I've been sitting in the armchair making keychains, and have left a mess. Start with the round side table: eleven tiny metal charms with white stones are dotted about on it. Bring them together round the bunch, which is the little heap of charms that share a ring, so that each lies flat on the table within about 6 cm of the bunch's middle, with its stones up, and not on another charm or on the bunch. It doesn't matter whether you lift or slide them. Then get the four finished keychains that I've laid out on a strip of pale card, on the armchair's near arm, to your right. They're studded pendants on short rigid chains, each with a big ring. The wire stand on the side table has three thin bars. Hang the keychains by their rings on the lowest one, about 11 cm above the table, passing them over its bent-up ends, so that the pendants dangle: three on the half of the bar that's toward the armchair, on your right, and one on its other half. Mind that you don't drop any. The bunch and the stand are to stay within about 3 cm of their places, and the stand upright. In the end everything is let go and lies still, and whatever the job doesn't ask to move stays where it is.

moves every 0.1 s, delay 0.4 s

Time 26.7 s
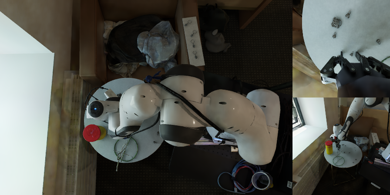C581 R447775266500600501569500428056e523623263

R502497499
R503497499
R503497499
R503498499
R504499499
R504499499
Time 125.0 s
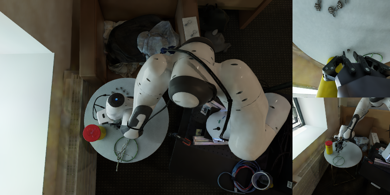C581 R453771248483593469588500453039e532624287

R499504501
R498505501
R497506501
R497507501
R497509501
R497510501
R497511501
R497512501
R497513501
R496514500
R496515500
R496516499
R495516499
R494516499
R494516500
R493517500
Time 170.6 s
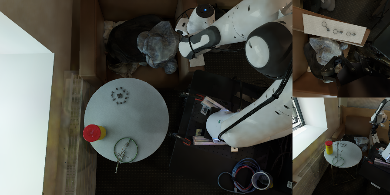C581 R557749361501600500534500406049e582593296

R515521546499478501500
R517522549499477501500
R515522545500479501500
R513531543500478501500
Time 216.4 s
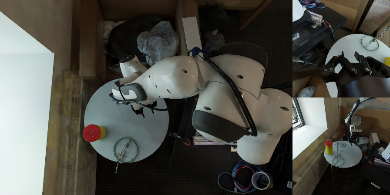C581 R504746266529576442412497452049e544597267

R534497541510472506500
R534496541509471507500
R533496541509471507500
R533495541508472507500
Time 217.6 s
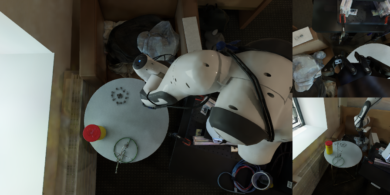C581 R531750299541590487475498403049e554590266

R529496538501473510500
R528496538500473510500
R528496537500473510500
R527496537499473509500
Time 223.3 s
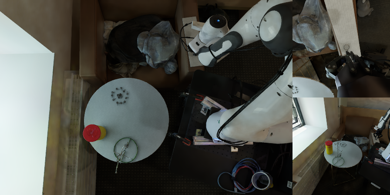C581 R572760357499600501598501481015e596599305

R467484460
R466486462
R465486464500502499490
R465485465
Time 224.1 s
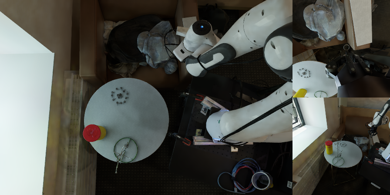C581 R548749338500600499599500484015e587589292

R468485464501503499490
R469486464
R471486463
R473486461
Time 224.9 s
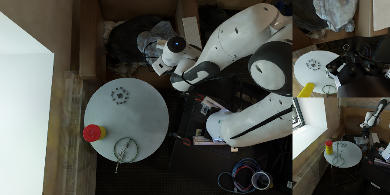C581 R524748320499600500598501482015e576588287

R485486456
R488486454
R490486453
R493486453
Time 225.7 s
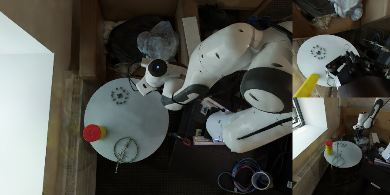C581 R507747296499600499598501482015e568587279

R505486452502502499490
R506486453502502499490
R509487453503502499490
R510487454503502500490
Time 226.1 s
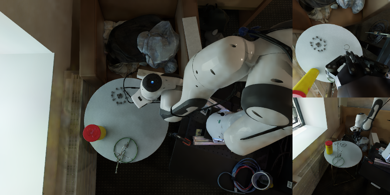C581 R503746281500600498598500482015e565586273

R512487455503502500490
R513487455503502500490
R514487456503502500490
R515488457503501501490
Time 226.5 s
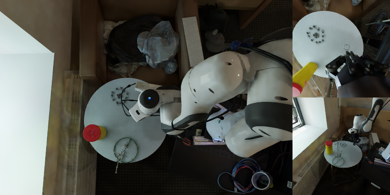C581 R502745266501600498598499481015e564585268

R516488457505501501490
R517488458507502500490
R517488459508501500490
R516488461511500499490
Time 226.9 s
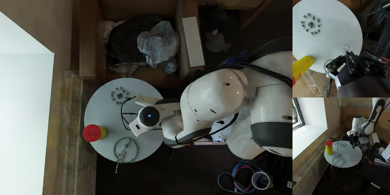C581 R503744251501600498598498481015e563584261

R516488463514500499490
R513488465516500499490
R508488464517500499490
R504488463516499499490
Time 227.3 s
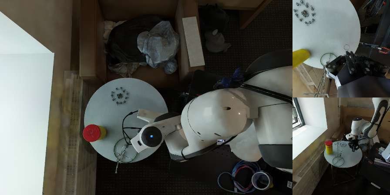C581 R506744235502600501598498479015e563584255

R502488461516499499490
R500491458515499498490
R499494456514500497490e475512489
R498498454513500496490e467517491
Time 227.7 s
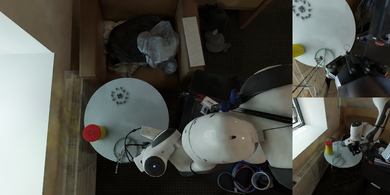C581 R510743222505599515598499478015e563583248

R494501453512500495490
R491503452511500494490
R489503452511500494490
R483503454512501494490
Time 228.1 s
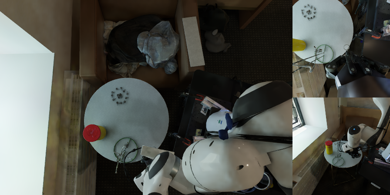C581 R510739210504595530598502479015e560585242

R478503456512501495490
R473503460512501495490
R468503465513500495490
R463503469513500494490
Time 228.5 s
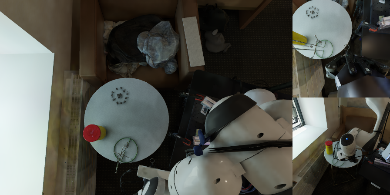C581 R507739196508591541598502478015e549592237

R461502471513500494490
R458501476512501494490
R456500479512500493490
R456498483512499493490
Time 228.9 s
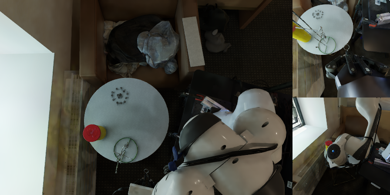C581 R498739186510585553598502478015e539604229

R456496492512499492490
R456495499511498491490
R457494504511498491490
R465499513509499491490
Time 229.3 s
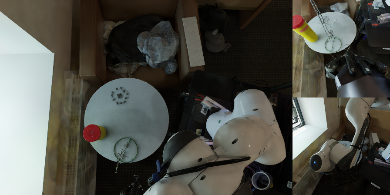C581 R484739182512576563597505476015e532617220

R475504517506499492490
R484508518504499492490
R490506516503498493490
R495501510502498493490
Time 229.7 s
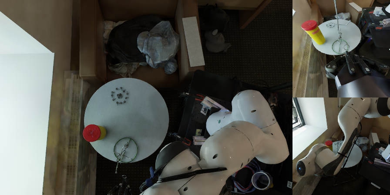C581 R471738184514567573597505476015e528630213

R500500506500497493490
R503499504499497493490
R505499504498497494490
R505500505498497494490
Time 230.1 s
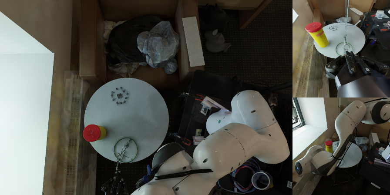C581 R465743191516563576597506475015e526637211

R506500506498497494490
R507502506498497494490
R507503507497497494490
R507502505497497494490
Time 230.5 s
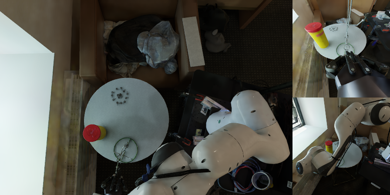C581 R465744193517562577597505475015e526639211

R506500503497497494490
R506498501497497495490
R506497500497497495490
R506496499497497495490
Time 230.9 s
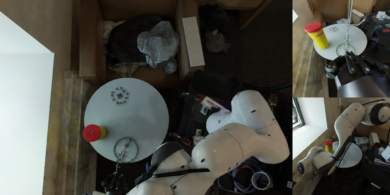C581 R465746195517561577597505475015e525639212

R506496499497498495490
R505495499497498495490
R505494499497499496490
R504494499498499498490
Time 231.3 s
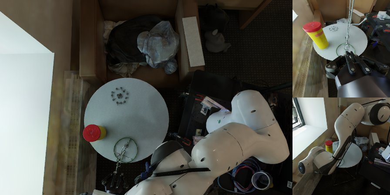C581 R466746196517561577597504475015e525639212

R504495499
R503496500
R503499500
R502501500
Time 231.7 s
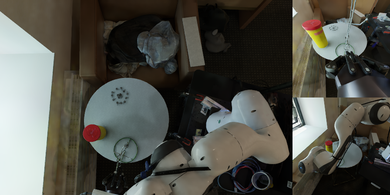C581 R466746195518562576597500477015e525638213

R501502499
R500502499
hold
hold
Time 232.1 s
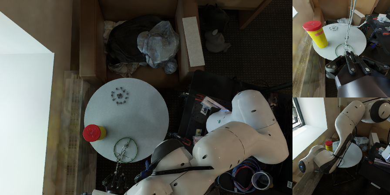C581 R467745195517562576598500478015e525636214

hold
hold
hold
hold
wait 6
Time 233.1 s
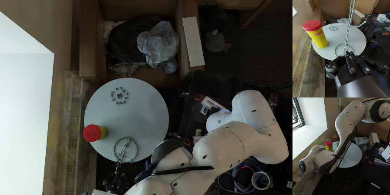C581 R467745195517562576598500478015e525636214

R500502499
R501502499
hold
hold
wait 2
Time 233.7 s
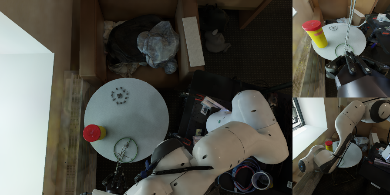C581 R467745196518563576597500477015e525636214

hold
hold
hold
hold
hold
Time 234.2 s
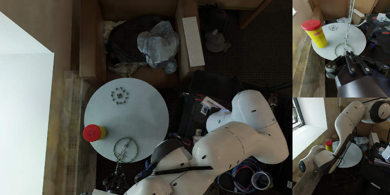C581 R467745195518563576597500477015e525637214

R501499503
R502499504
R503499505
R504499506
R504499506
R504499505
R505499505
R505499505
R504498504
R503498504
R501496503
R500496502
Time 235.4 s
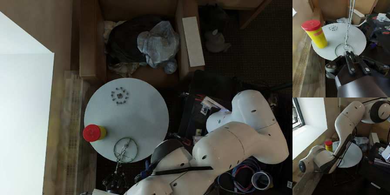C581 R467746196518562576597500477015e525637214

R500496500
R500498499
hold
R501502498
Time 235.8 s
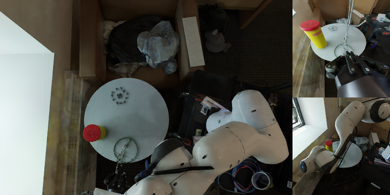C581 R468746197518562577597500477015e525636214

R501502498
R500502499
hold
hold
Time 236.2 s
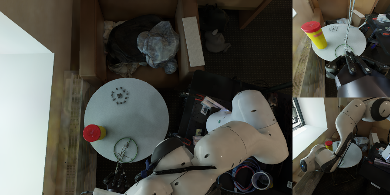C581 R468745197517562576597500478015e525634215

hold
hold
hold
hold
hold
R500502499
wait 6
R498499499
R498499499
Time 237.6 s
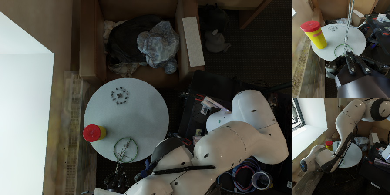C581 R468745197517562576597500478015e525635215

R499502501500501500490
R500504504500502499490
R500507507500503499490
R500508510500504499490
R500510508500502500490
R500511505
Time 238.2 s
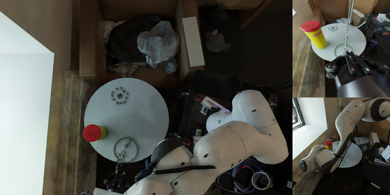C581 R468745197518563576597500477015e525635215

R500511501
R500510500500498500490
R499510500
R498509500501497500490
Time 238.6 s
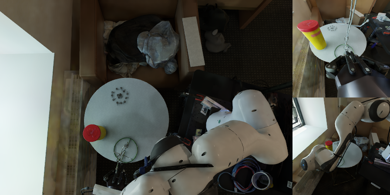C581 R468748199520563575597500475015e524637216

R497507501501497501490
R496504501501497501490
R495501501501497501490
R495499502502497501490
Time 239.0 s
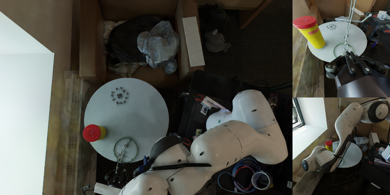C581 R469751199520563575597499475015e523638216

R495499502502497501490
R495499502502497501490
R495499502502497501490
R495499502502497501490
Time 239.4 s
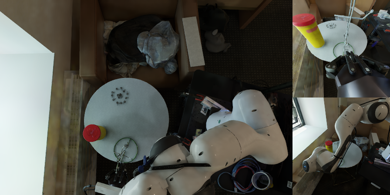C581 R469752199520563575597499475015e523639216

R495499502502497501490
R497499501
R498499501
hold
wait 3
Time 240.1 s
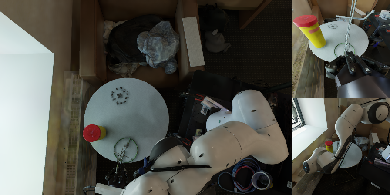C581 R468752199518562576597500477015e524639215

hold
hold
hold
R502500505
R503501510
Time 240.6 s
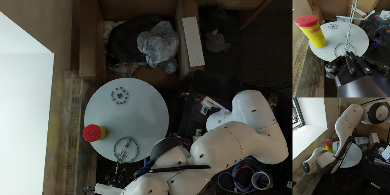C581 R468752199517562577597500478015e524639215

R504501513
R506501515
R507500512499500500521
R506498509499500500521
R504492500499500500521
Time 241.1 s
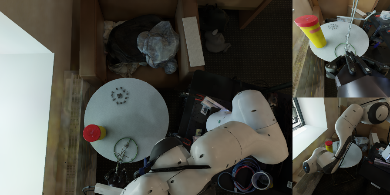C581 R467753200518562577597500478015e524639215

R503486492499500500512
R501476481500500500526
R498468471500500500526
R498464466500500500535
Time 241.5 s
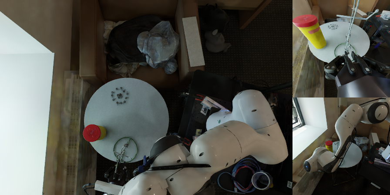C581 R467753202518562576597500477036e523638216

R499464465500501499525
R503475475500502498512
R506485485500502498500
R508495493499503497500
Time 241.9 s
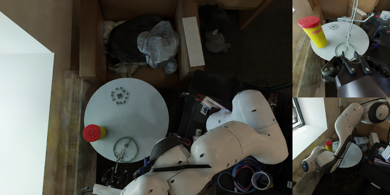C581 R465748197516563576598501479058e524638214

R510500497499504497500
R510501498499504497500
R510501498499504497500
R508501498499504497500
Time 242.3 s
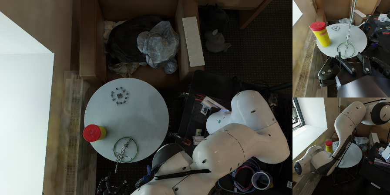C581 R463741191514562577598503481070e526638211

R506501498499503498500
R503500498
hold
hold
